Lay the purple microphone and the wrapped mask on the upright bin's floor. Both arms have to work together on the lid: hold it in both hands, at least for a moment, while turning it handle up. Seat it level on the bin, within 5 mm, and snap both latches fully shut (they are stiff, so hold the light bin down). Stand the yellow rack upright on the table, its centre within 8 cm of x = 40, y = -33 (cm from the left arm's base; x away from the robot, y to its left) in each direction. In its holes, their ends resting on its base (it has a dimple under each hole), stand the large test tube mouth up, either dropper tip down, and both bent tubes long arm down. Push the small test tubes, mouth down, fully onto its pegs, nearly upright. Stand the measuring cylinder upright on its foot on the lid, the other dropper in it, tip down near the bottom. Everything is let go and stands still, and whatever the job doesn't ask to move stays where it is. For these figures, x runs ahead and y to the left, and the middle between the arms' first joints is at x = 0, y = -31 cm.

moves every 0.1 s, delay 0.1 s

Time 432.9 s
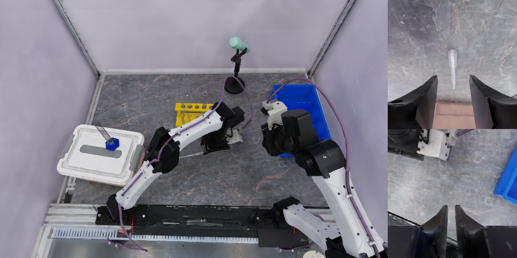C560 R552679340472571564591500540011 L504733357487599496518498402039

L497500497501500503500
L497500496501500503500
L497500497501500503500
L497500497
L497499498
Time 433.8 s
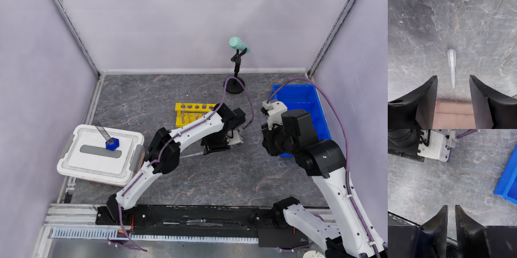C560 R552679340472571564591500540011 L504733357485599498518500402039

hold
hold
hold
hold
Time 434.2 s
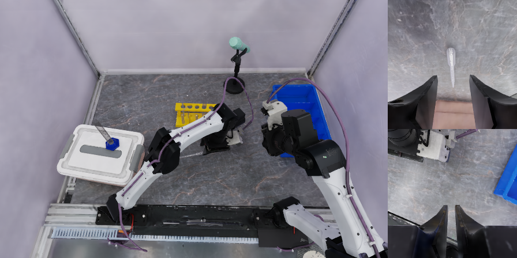C560 R552679340472571564591500540011 L504733357484599497518500402039

L499502500
L499504500
L498509501499499501500
L500511503
L502514505500499500500
L502518505
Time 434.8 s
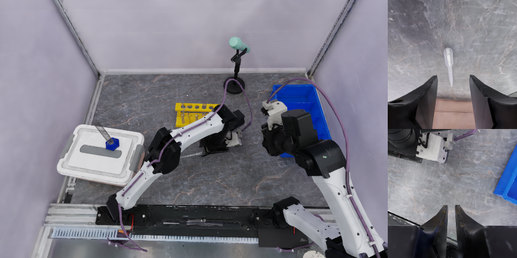C560 R552679340472571564591500540011 L502734356481598495518499402039

L503518505
L503516505
L503511505501499499500
L504510505
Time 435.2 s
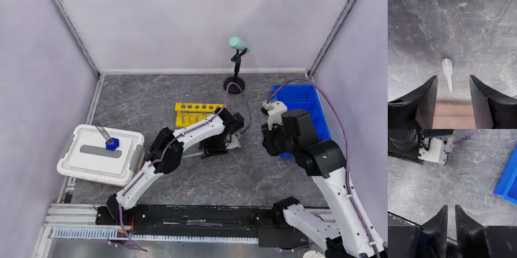C560 R552679340472571564591500540011 L502739355479598494518498402039

L505510506
L505508506502499498500
L505508506502500497500
L504509505502500497500
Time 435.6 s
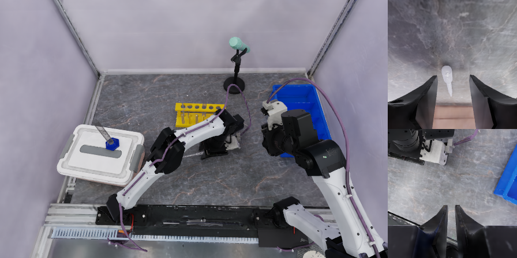C560 R552679340472571564591500540011 L502741355479598494518497402039

L503509505
L504506506502500498500
L506503506502500497500
L506503506502500497500
